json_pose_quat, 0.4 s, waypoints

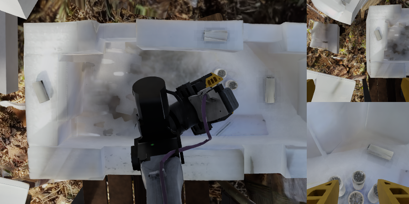R 385 -227 78, 39 -79 -47, -88 -47 5, 38. L 275 200 389, 48 2 -88, 1 -100 -1, 93. Camera 442 -113 869, -10 3 -99, 0 -100 -3
{"right": {"position": [0.385, -0.227, 0.078], "rotation": [0.282, 0.741, -0.432, 0.430], "gripper": 0.038}, "left": {"position": [0.275, 0.200, 0.389], "rotation": [0.008, -0.969, -0.004, -0.248], "gripper": 0.093}}

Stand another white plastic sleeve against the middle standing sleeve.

{"right": {"position": [0.404, -0.264, 0.087], "rotation": [0.113, 0.884, -0.276, 0.359]}, "left": {"position": [0.275, 0.201, 0.389]}}
